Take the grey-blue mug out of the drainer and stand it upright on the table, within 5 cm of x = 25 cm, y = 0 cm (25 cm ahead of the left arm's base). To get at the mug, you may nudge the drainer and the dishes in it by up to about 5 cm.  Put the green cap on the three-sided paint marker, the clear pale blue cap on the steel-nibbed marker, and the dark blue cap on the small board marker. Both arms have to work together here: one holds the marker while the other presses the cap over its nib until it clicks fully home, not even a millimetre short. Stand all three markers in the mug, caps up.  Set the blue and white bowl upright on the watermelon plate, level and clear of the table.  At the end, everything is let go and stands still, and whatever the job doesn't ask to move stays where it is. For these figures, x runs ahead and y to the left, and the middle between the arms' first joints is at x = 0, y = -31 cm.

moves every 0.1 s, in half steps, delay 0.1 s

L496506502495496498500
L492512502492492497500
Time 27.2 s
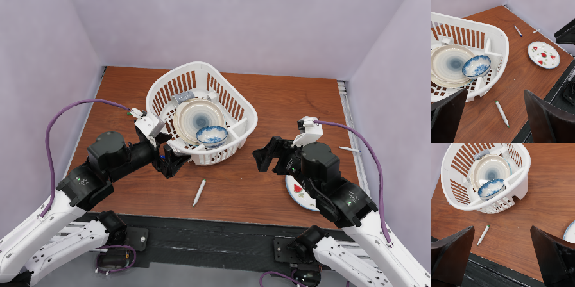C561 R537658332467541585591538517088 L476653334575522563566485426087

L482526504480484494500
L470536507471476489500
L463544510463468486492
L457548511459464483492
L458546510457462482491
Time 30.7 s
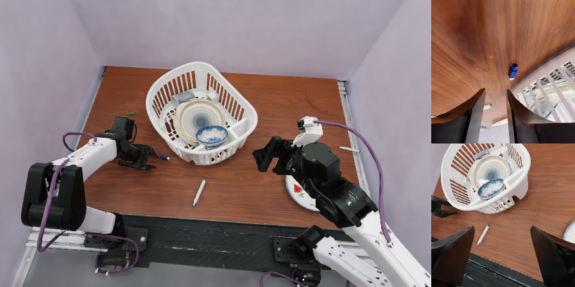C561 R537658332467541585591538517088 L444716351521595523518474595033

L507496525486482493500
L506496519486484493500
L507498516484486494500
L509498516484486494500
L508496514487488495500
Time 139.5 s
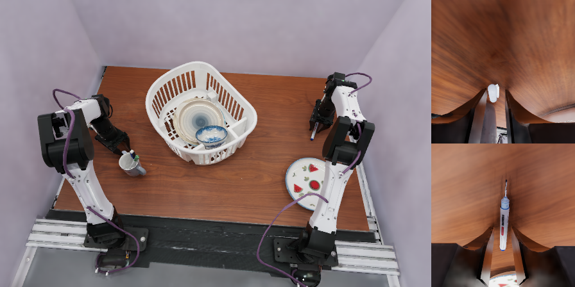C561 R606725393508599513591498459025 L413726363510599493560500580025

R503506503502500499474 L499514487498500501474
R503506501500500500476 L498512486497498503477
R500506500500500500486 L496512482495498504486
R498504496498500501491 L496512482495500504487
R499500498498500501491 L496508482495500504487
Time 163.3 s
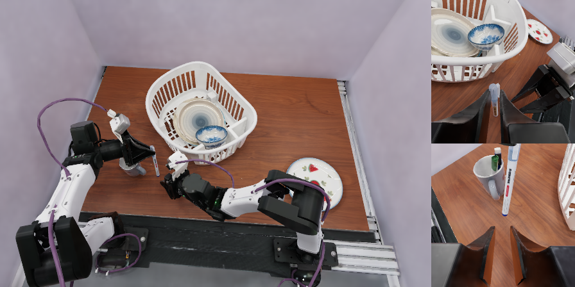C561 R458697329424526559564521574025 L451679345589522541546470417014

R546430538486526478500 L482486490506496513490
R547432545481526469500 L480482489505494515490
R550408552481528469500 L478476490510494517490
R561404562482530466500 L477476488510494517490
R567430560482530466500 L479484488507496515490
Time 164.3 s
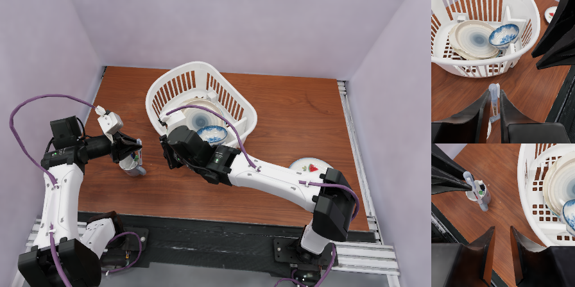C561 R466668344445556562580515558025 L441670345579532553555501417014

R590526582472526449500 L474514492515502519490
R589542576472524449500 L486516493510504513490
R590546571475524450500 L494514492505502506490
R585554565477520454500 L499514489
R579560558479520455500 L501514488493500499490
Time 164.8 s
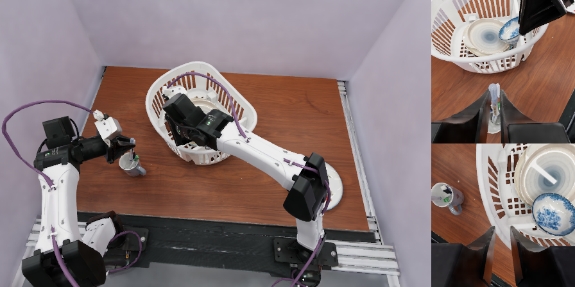C561 R473676358466576556588505547025 L438670345577534555553513417014

R575562549483516457500 L501514488492500497490
R569554541487514462500 L501514488492500497490
R564542534491512467500 L501514488492500497490
R555516530497512475500 L502512490492500497490
R552506531501510478500 L503510492494500496490
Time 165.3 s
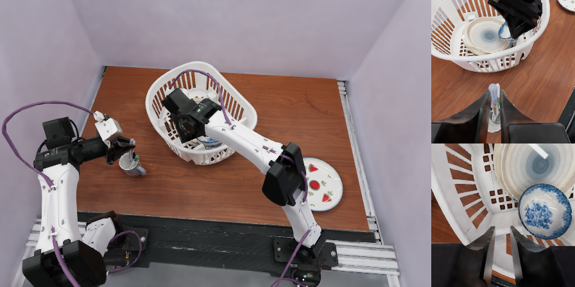C561 R477688363479585548590497543025 L438671344577535554554512416014

R549504530502510479500 L503506497
R550506532502512479500
R550508532502512479500
R551508530502512479500
R549504530503510479500
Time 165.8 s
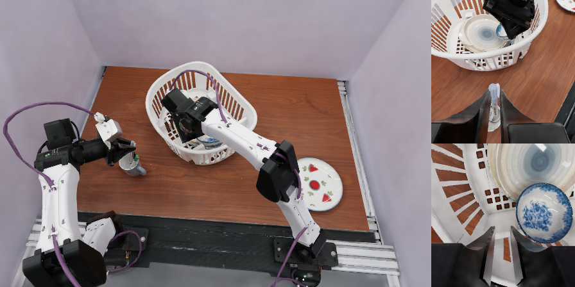C561 R478692364483588545590495543025 L438672344577535553554510416014

R549502530504510480500
R547500531504510480500
R550496528507510481500
R548490529507510481500
R547486527508510483500
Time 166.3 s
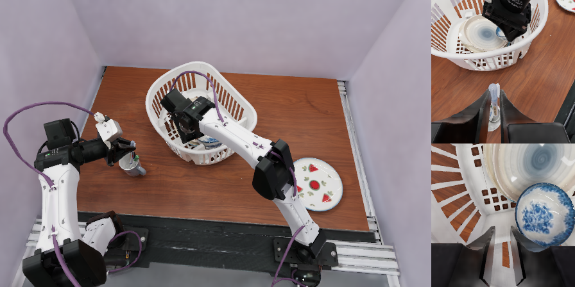C561 R478694365486589544590494542025 L438672344577535553554510416014

R547486525508510483500
R547486525508510483500
R547488525509510485500
R542488525507508486500
R532492518506506489500
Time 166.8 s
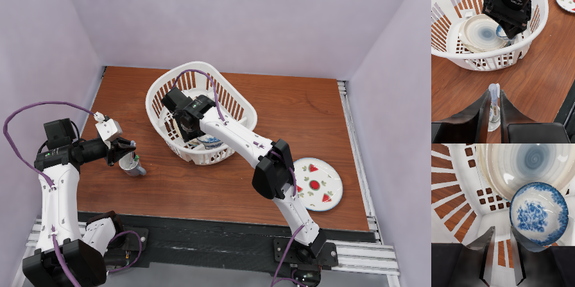C561 R483693367491589546591489539025 L438672344577535554554510416014

R519492509506504493500
R505498502
hold
R498500495
R495502494
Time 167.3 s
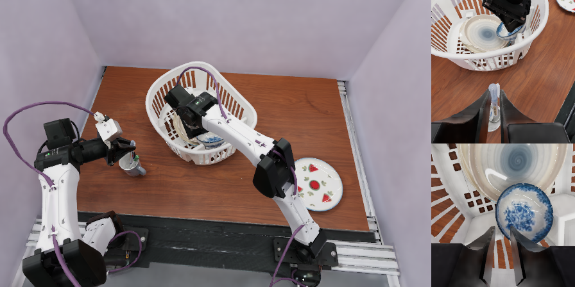C561 R485692369495588548592485537025 L438672344577535554554510416014

R496502495
R497500497
R496494500
R496494500
R496492500
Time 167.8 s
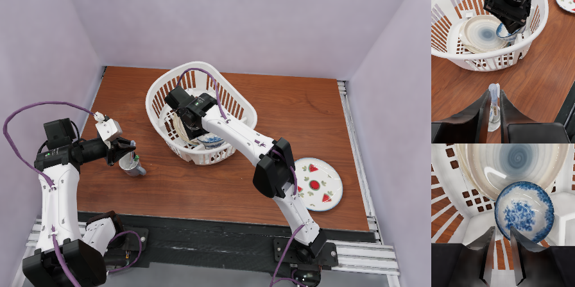C561 R485694368496588547592485537025 L438672344577535554554510416014

R496492502
R496490502
R496488500
R497488499
R497488499
R497488499
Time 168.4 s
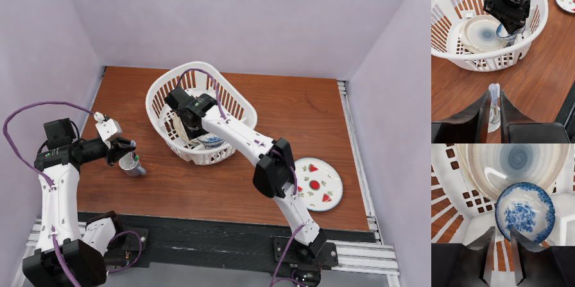C561 R485694368495588547592485537025 L438672344577535554554510416014

R497490499
R497494499
hold
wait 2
R491512504492496502500 L497510499
R484526509486492502500 L495520498
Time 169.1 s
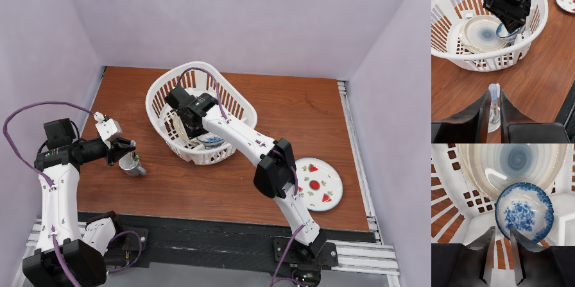C561 R484691369492587548592488538025 L438672344577535553554510416014

R482542513479490503500 L488544497
R487580506472490495500 L481564498
R509604496470492487500 L479576498
R521604488474496486500 L479576498506502504490
R526586484481496487500 L482564499509504505490
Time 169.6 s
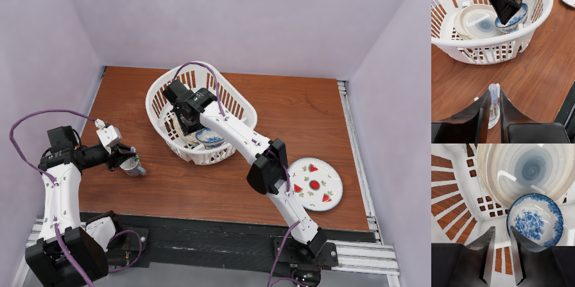C561 R480695370487590541590494542025 L435683343577536553555505417014

R522572486489498490500 L483550501511504504490
R515544495496498495500 L487540501509504505490
R510520502 L491536500508504503490
R503506503499500503492 L495522498508502503514
R503506503498500501492 L497510499507502501511
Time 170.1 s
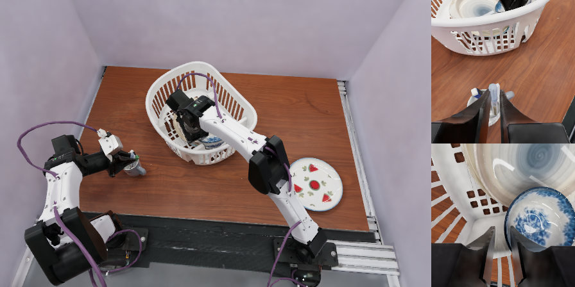C561 R483703368490592537590492544021 L433692343577536553554508416019

R504508500497500499477 L499500498505502502510
R503508497498500501482
R500508496496500502490 L499478498
R503508492496500500495 L501458497
R503506492495502498495 L499452498
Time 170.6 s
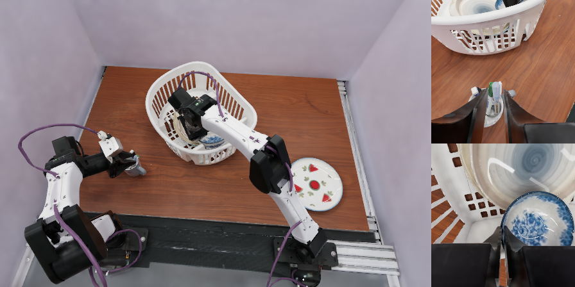C561 R483703370490592538590492544005 L433692343577536553554508416025

R503504492497502497495 L497452499
R503498492499502498495 L497454493502500499505
R503490492501502497495 L495450489499500498505
R500474491508502498495 L492436486502500499510
R499456489514500498495 L493426485502502499506
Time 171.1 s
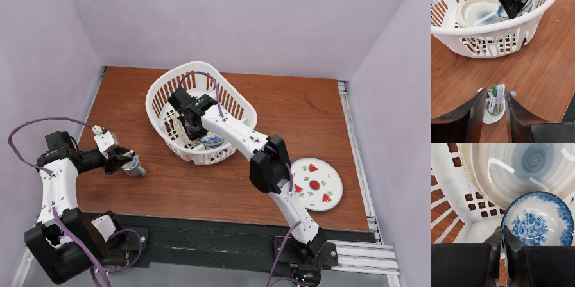C561 R483703370490592538590492544005 L431683343576535554554511417031

R497438488521502497495 L494426483499502498509
R494422487527502496495 L497428479496504495506
R494434492523502498495 L502450479496502495500
R498456495516502497495 L507472481496502495500
R501480502510502498495 L511488482496502495500
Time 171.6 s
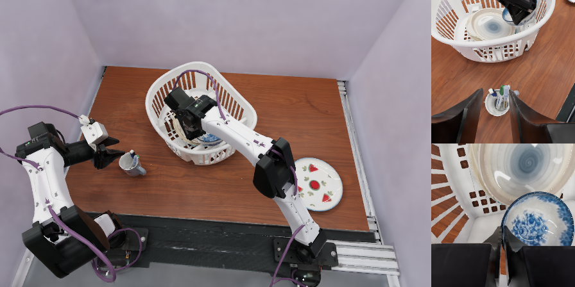C561 R482693367488588547589489544005 L429672342576535554554511417040

R505496506506504495495 L508490488
R509498509506504495495 L507490490
R509498509506504495496 L506490493
R509498509506502495495 L504490494
R506498508505502496496 L501490497
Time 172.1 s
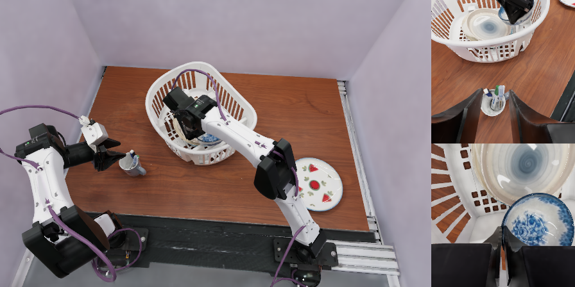C561 R482693368490587548590487542005 L430672341577535553554509416040

R504498505 L500490500
R502498504 L500494500
hold
hold
hold
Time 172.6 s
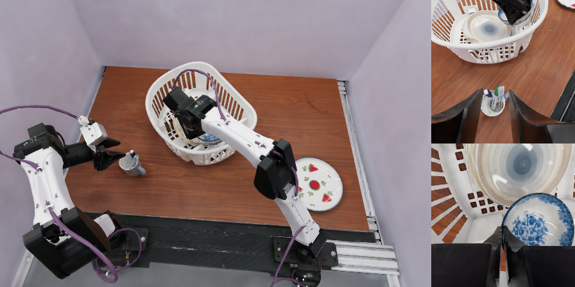C561 R483693368491587549590485542005 L430671341577535553554510416040

hold
R503484503504496498496
R512468508505494496496
R531438510511490491496
R549410515517488488496
R561396514520488486496
R569386510524488489496
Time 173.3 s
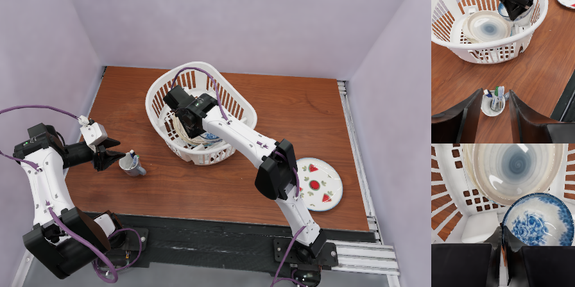C561 R487685368493585553586478546005 L430671341577535553554510416040

R578390508522492490496
R588408506522494490496
R593434502517498488496
R593454497515498489496
R589466497515500493496
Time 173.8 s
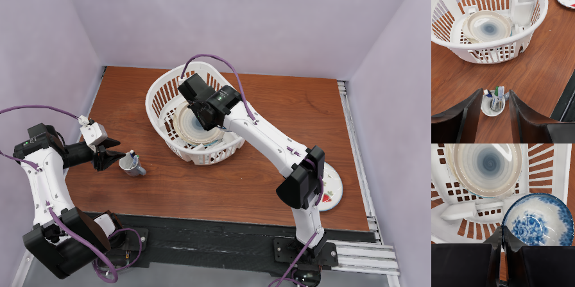C561 R502669365495579561583470546005 L430671341577535553554510416040

R588472495516500497496
R586478491516502501496
R583482493517504503496
R580492492516506506496
R575504492514506507496
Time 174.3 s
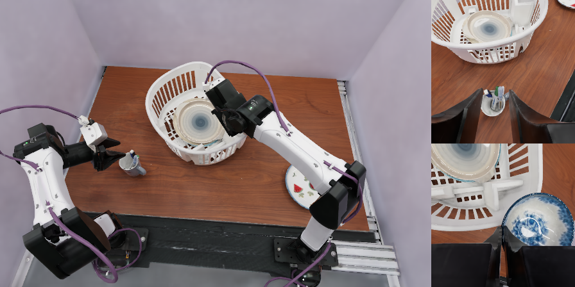C561 R520667359497576565584467543005 L430671341577535553554510416040

R575516490510506508496
R570520490509506509496
R565526488507506510496
R560530486506504513496
R554536484506502513496
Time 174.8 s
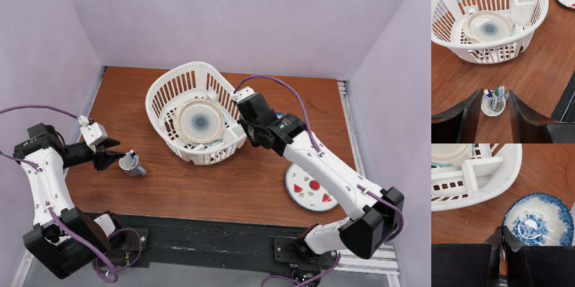C561 R536671353501574567587467536005 L430671341577535553554510416040

R554540484505502515496
R552542485505502515496
R551542486505502515496
R548544485507500515496
R546544486507500515496
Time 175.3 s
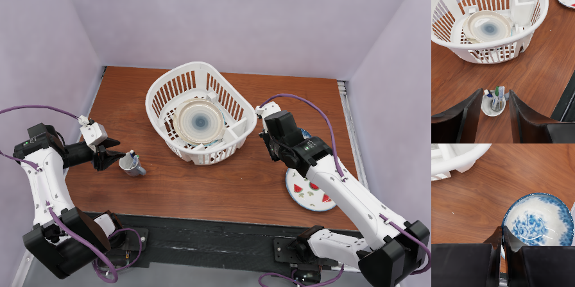C561 R551679345501574568591471529005 L430671341577535553554510416040

R544546486507500515496
R546546490507500515496
R546548490508498514496
R546550490508498514496
R543550489508496514496
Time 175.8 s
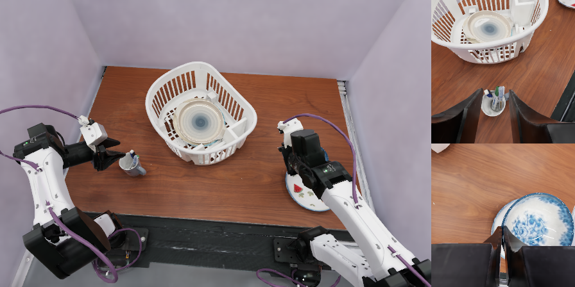C561 R566690337503572569595477521005 L430671341577535553554510416040

R542548492510496513496
R541548492509494511496
R536544492509494511496
R519528502509490509496
R510526508510488508496
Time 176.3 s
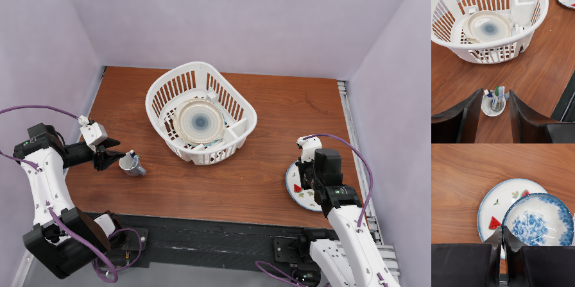C561 R577699331505572570597480514005 L430671341577535553554510416040

R504526514510488508496
R506530513510490507496
R501522513510490507496
R494516520509488505496
R491512524511488504496
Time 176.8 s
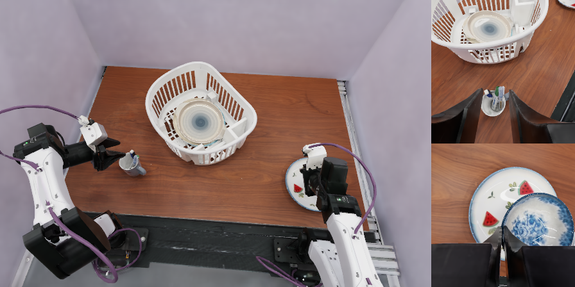C561 R580704329504571570597482514005 L430671341577535553554510416040

R489514525511490504496
R490516522509490505496
R490518522507492506496
R490516522509492505496
R493510523509492505496
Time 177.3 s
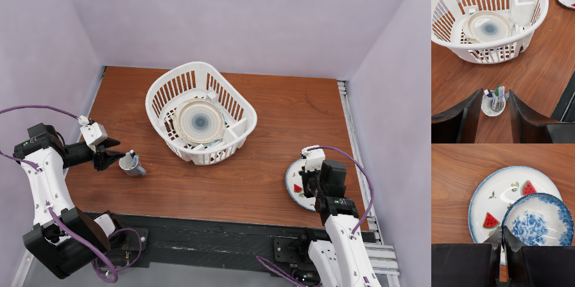C561 R579707329503570571597481515005 L430671341577535553554510416040

R492506521509492505496
R492500521507492506496
R492498521506492504496
R491500519506492504496
R491500519506492504496
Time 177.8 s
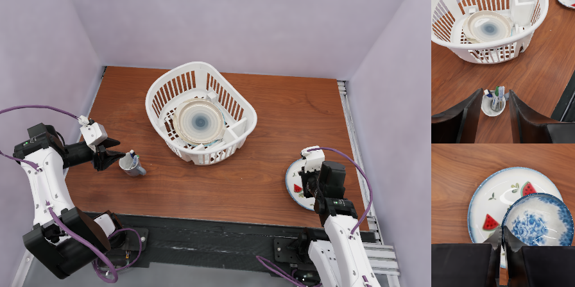C561 R579708330502569572597482515005 L430671341577535553554510416040

R492500517506494504496
R495498513505494502496
R497496508
R499498503
hold
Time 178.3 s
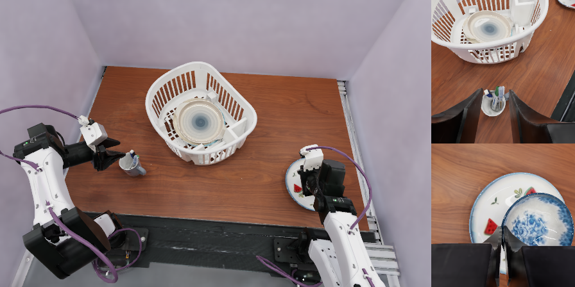C561 R578708332498568573597483518005 L430671341577535553554510416040

hold
hold
hold
hold
hold
hold
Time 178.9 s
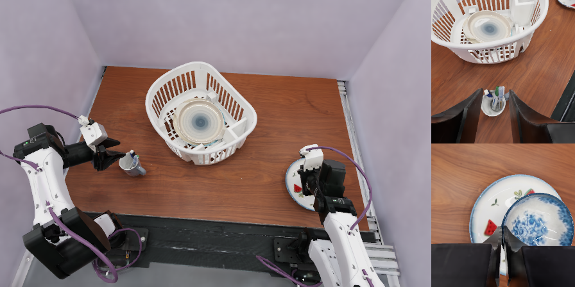C561 R578708332498568573597483518005 L430671341577535553554510416040

hold
R501508497
R501514497
R501516497
R501516502
R501514506
R502510508
R502510510
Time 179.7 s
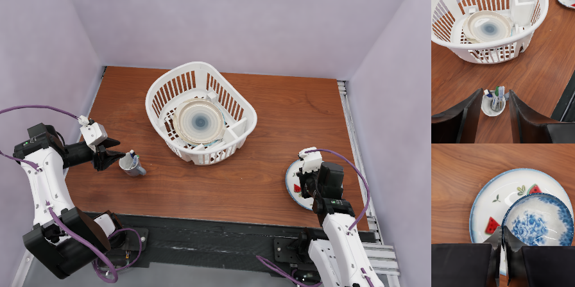C561 R578712331498569572597483518005 L430671341577535553554510416040

R502510510
R502512508
R500516504
R501520502
R499524498
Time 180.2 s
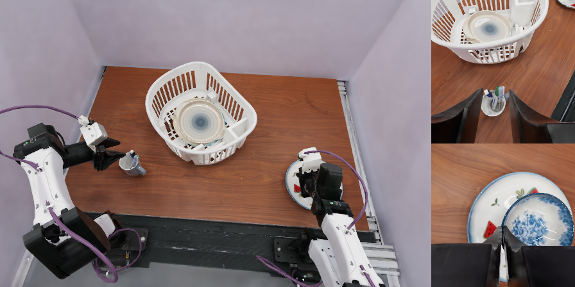C561 R578712333499565576597481518005 L430671341577535553554510416040

R499522494
R498522490493502503495
R500500500500500500495
hold
hold
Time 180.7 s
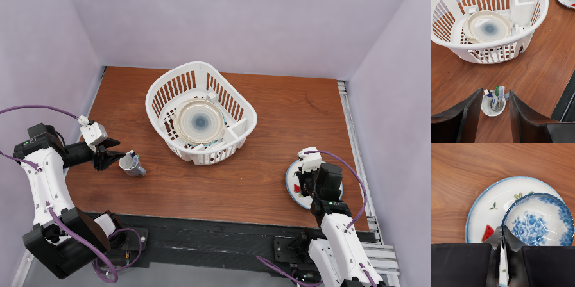C561 R579712334499564577597481518005 L430671341577535553554510416040

R499506498
R499506498498500501514
R499506498498500501513
R499502498498500501512
R500506496
R498506495
R498504496
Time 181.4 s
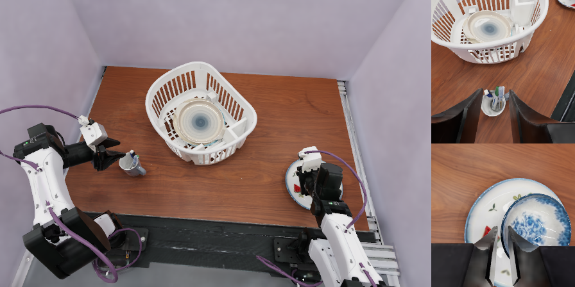C561 R579712334499563577596480517017 L430671341577535553554510416040

R498504495496500502509
R496502495496500502509
R494492496498500501506
R491480495
R487456495
